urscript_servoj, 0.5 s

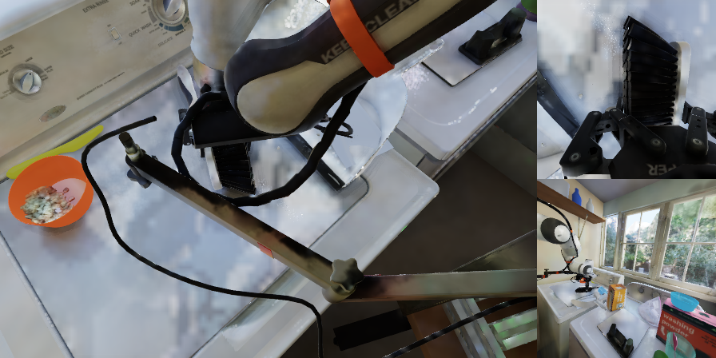R joints 40 35 13 -104 -4 144 56, 546 -394 15, 13 3 -99, 99 -5 13, 72. Camera 566 -62 533, -13 -44 -89, -96 28 0
servoj([0.6997, 0.6138, 0.2354, -1.8185, -0.0733, 2.5119, 0.9820])
rq_move(37)

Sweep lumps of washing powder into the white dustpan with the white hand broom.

servoj([0.6485, 0.5498, 0.2623, -1.9400, -0.0373, 2.5733, 0.9289])
rq_move(158)
